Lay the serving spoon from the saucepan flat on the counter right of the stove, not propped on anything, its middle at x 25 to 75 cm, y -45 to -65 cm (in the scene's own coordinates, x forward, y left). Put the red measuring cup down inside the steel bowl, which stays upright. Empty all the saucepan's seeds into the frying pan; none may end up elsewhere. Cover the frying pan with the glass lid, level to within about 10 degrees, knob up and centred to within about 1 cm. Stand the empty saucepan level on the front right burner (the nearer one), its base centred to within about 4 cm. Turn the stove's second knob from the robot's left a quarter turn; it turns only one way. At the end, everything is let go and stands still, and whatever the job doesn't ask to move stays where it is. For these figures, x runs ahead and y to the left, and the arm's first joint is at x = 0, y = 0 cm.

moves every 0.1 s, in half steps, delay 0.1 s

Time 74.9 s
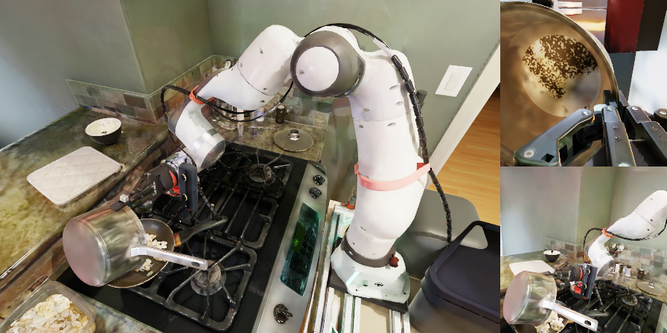C541 R420608336455482412508402516006e534537370

R504500501
R504500501
R498478487518500491494
R491456474533500483494
R487430462552500474494
R487410454569500467494
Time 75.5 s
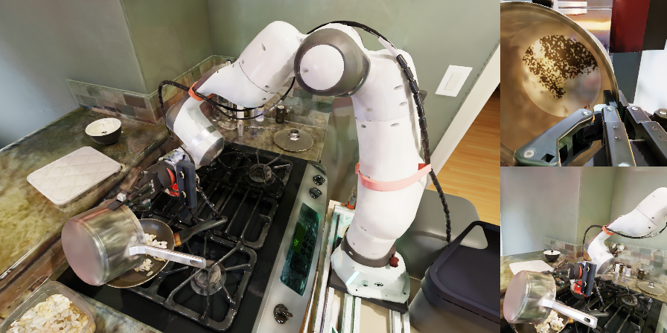C541 R419606335455488412504401511006e537535367

R507410471576500465494
R523422494580502464494
R552456541580506466494
R571490581578508465494
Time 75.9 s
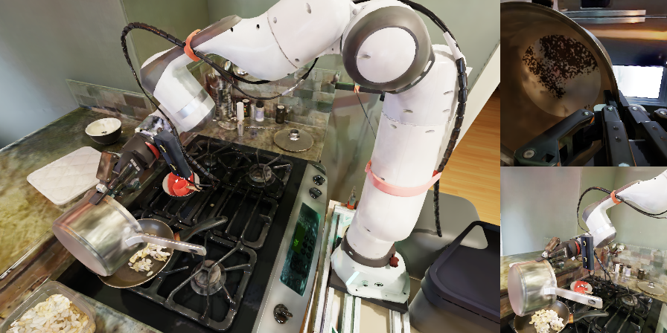C541 R420593329460527412487404476006e550525354

R588518615577508467494
R599532633575508467494
R609540643577508469494
R614538644577508469494
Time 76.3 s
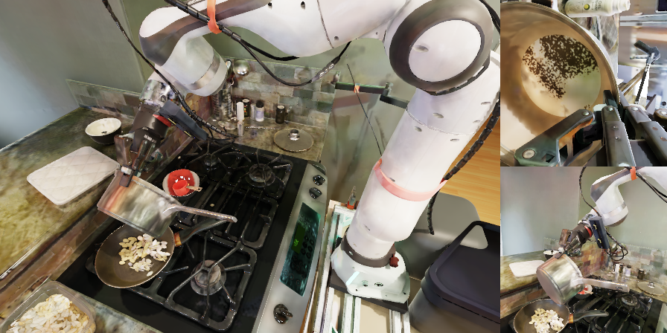C541 R433593342469564429471423443006e563521347

R619538644574506471494
R621538642573504473494
R622542640569502473494
R624546641565500474494
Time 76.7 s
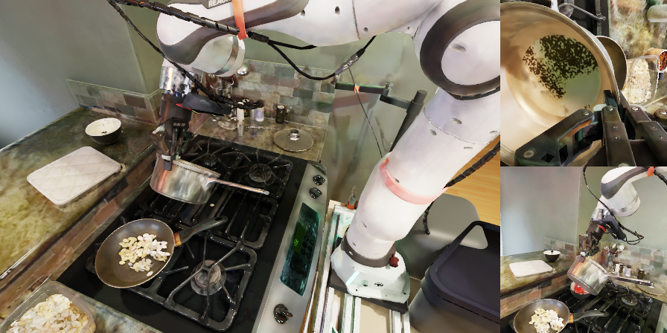C541 R450599362481588457458453422006e571520342

R622550639560498477494
R622554639557496478494
R620558640554496481494
R616560641553494483494
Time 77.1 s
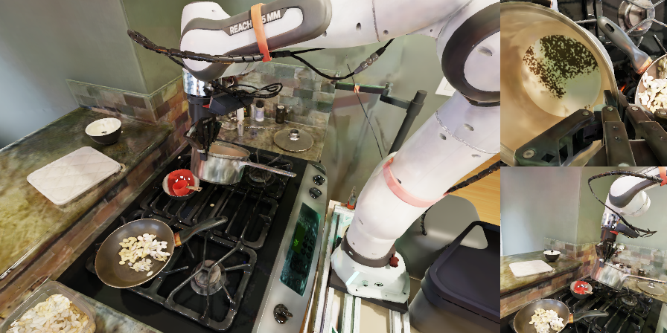C541 R468607381496598482453482414006e577520338

R611562641553494485494
R611560641553492485494
R600568629550490486494
R591574618546490487494
